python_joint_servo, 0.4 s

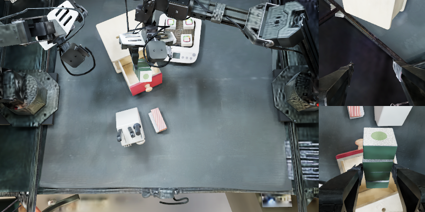R joints -19 36 -35 31 88 -123, 58 69 158, -48 16 -86, -19 94 28, 37. L joints 11 -38 41 35 63 58, 164 247 248, 57 -31 -76, -36 73 -58, 52. Camera -282 14 964, 26 1 -97, -1 -100 -1
right.servo_j([-0.323, 0.635, -0.617, 0.539, 1.538, -2.150])
right.gripper.move(0.037)
left.servo_j([0.184, -0.669, 0.710, 0.603, 1.106, 1.014])
left.gripper.move(0.052)

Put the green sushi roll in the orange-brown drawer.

right.servo_j([-0.354, 0.827, -0.823, 0.482, 1.603, -2.196])
right.gripper.move(0.031)
